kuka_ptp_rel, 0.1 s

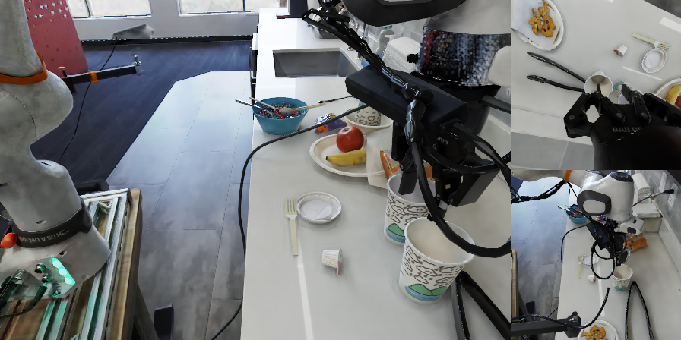R joints -22 15 -3 -102 1 118 -28, 577 -266 169, 1 -1 -100, -4 100 -1, 55. Camera 292 -540 446, 17 82 -55, 97 -23 -4

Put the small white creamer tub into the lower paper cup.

PTP_REL {A1 0.06, A2 -1.06, A3 0.20, A4 -1.73, A5 -0.59, A6 1.06, A7 -2.78}
GRIP(55.4)
